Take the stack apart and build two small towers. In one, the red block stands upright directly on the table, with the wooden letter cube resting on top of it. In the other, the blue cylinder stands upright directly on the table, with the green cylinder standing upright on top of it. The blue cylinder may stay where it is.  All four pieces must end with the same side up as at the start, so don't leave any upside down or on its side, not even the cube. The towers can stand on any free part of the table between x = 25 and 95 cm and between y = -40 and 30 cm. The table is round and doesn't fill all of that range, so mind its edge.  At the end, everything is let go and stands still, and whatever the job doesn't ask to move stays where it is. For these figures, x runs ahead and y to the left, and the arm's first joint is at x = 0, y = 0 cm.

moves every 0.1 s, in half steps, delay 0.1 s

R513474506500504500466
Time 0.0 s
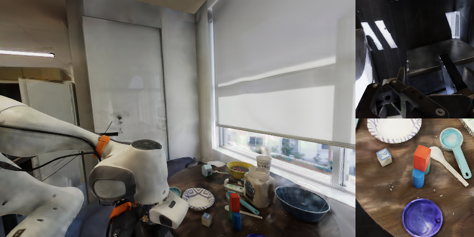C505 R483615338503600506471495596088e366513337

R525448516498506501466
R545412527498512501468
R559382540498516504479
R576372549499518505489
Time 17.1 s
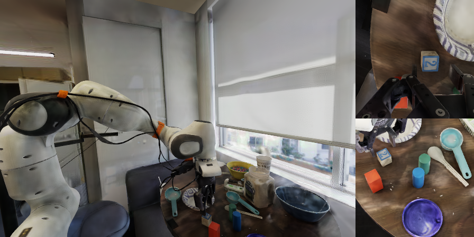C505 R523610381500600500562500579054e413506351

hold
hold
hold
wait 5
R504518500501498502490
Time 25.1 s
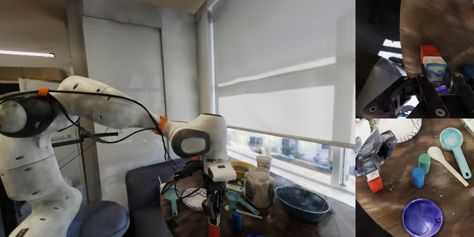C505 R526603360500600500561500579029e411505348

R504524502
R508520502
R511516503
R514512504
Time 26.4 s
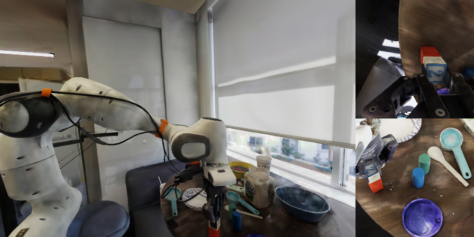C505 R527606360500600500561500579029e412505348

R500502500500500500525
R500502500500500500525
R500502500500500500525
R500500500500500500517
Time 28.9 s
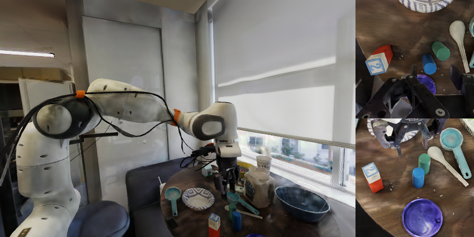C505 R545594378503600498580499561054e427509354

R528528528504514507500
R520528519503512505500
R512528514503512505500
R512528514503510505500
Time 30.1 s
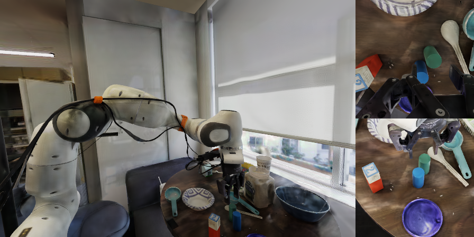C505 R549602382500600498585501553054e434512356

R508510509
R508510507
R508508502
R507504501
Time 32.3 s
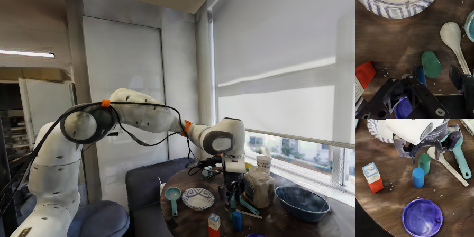C505 R550609383499600500586501551054e437514357

R500526500
R500526500
R500522500
R500516500
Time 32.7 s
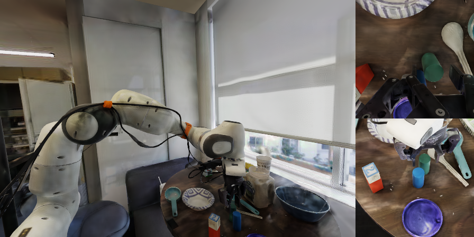C505 R550612383499600500586501551054e438514357

R500510500
R500508500
R500506500
R497506499
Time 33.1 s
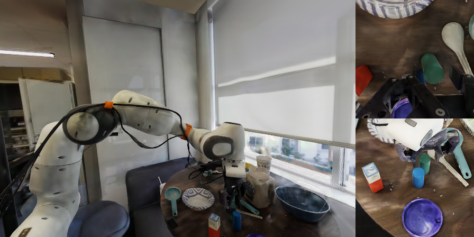C505 R550613383499600500586501551054e438514357

R497504499
hold
hold
R497496499
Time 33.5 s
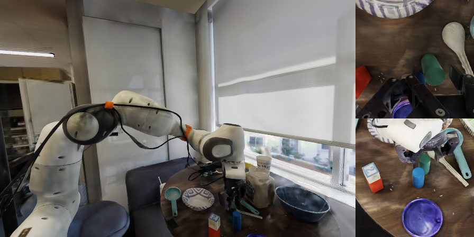C505 R550614383500600500586500551054e438514357

R497496499
R497496499
R497496499
R497496499
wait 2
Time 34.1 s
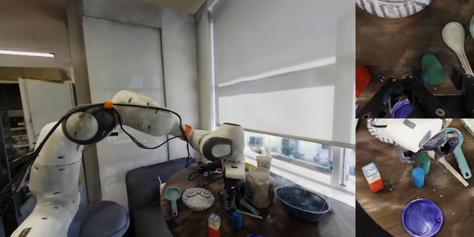C505 R550614383500600500586500551054e438514357

hold
hold
hold
R500500500498500501460
R500500500500500500460
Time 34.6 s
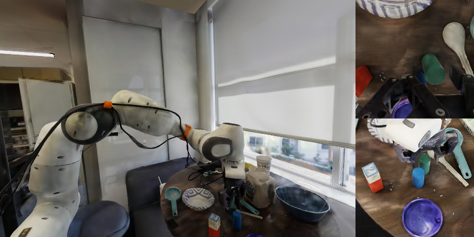C505 R550614383500600500586500551053e438514357

R500500500500500500460
R500500500500500500460
R500500500500500500470
R500500500500500500472
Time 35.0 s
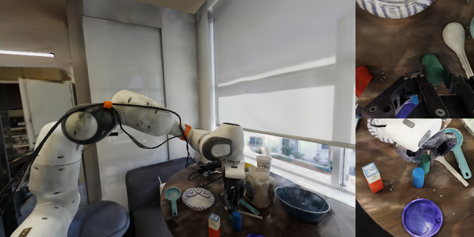C505 R550614383500600500586500551029e437514357

R500500500500500500472
R500500500500500500472
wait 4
R500478500
R500456500
R500418500
R499388498
R501388474
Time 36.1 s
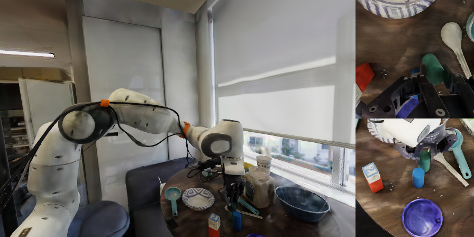C505 R550608383501600501586499551029e436513357

R504400450
R505442444
R506476453
R505498468
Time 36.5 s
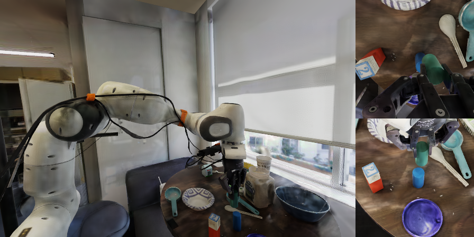C505 R550595377502600501586498551029e432511355

R504508479
R503510482
R503510482
R504510486
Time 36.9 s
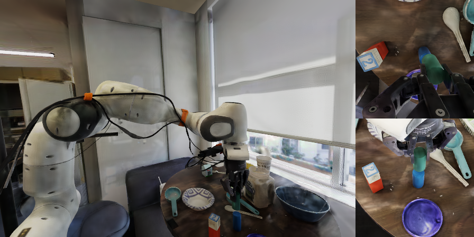C505 R550595374501600501586499552029e431511354

R504508491
R504506495
R505506497
R505504497
R505504497
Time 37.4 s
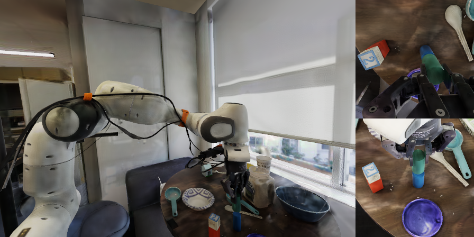C505 R550595373501600500586499552029e432511354

R505502497
R504500500
R505496501
R505494504
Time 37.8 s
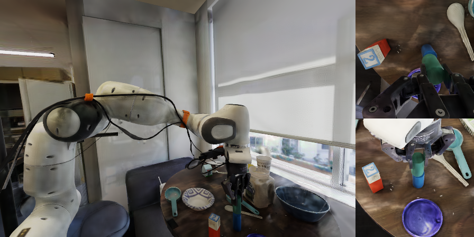C505 R550596372500600500586500551029e432511354

R505496504
R502498503
hold
hold
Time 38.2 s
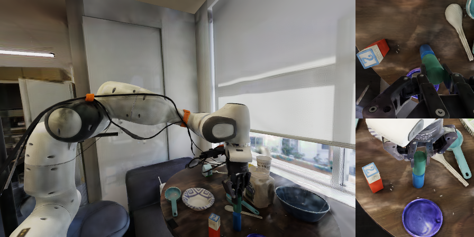C505 R550595373500600500586500552029e433511354

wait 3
R500506500
R498512501
R498518501
R498522501
R498522501
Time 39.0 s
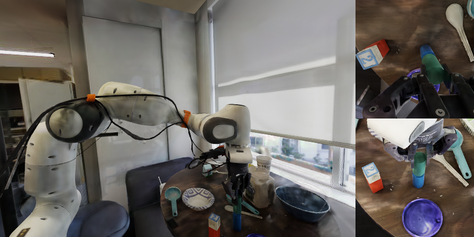C505 R550596373499600500586500552029e433512354

R500518500
R500512500
R500508500
R500506500
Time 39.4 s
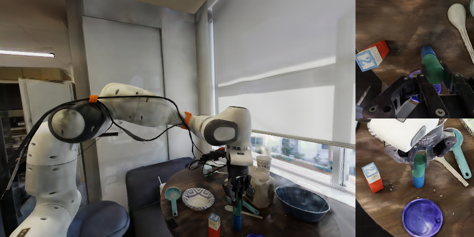C505 R550598373498600500586502552029e434512354

R500506500
R500506500
R497504499
R496502500
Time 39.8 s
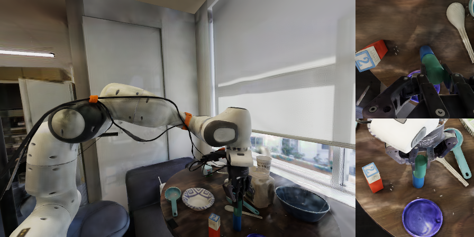C505 R551599373499600500586501552029e434512354

R493502499
R496502500
R496500500
R496500500
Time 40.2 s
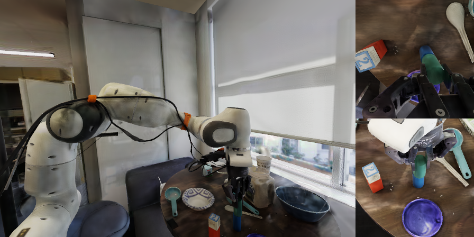C505 R551599373500600500586499552029e433512354

hold
hold
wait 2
R498502501498500501540
R498500501498500501540
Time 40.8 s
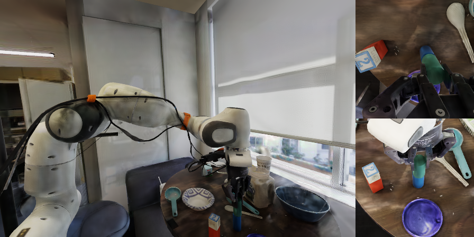C505 R550599373500600500586499552029e433512354

R498500501498500501540
R500498500498500501533
R503494498499500498523
R503494498499500498514
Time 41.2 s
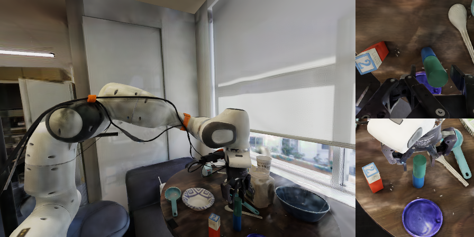C505 R550600373500600500586500552061e433512354

R503494498
R503494498
R503496498
R503498498
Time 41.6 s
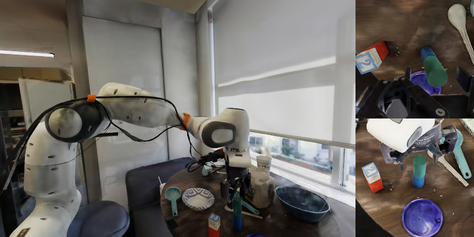C505 R550599373500600500586500552071e433511354

R503498498
hold
R503500498
hold
R503476498
R504452500
R502418499
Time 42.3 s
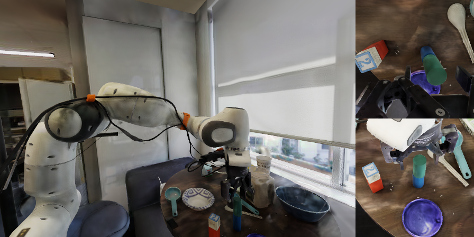C505 R550598373501600500585499552071e432511354

R497394499
R495396499
R495408499
R496446498
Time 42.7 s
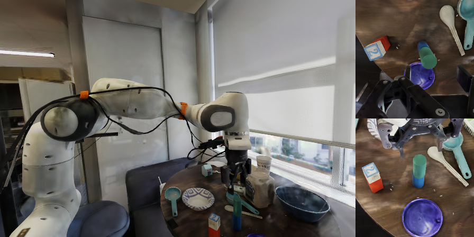C505 R551584373502600500585498552071e431511354

R497476499499502505500
R499498498499502505500
R499506498499502505500
R500506500
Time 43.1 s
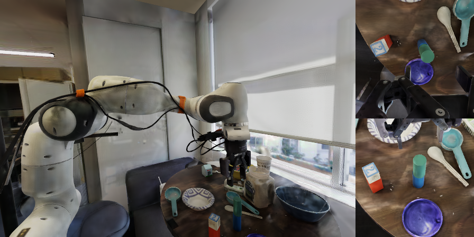C505 R550578373502600500586498552071e430510353

R500506500
R502504499
R504502500
hold
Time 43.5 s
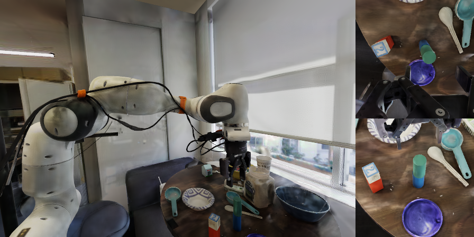C505 R550579373501600500586500551071e431511354

hold
hold
hold
hold
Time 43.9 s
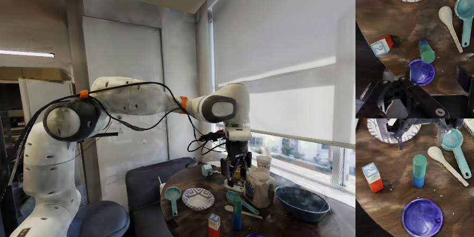C505 R550579373500600500586500551071e432511354

hold
hold
hold
hold
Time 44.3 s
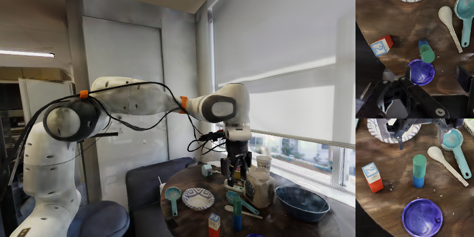C505 R550579373500600500586500551071e432511354

hold
hold
hold
hold
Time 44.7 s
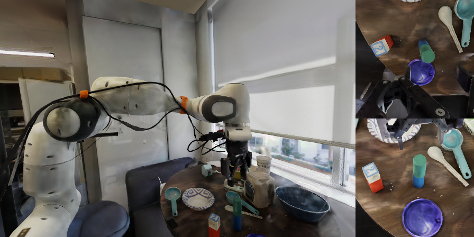C505 R550579373500600500586500551071e432511354

hold
hold
hold
hold
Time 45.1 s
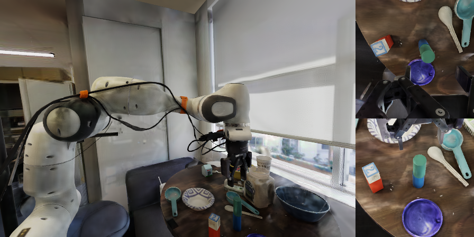C505 R550579373500600500586500551071e432511354

done
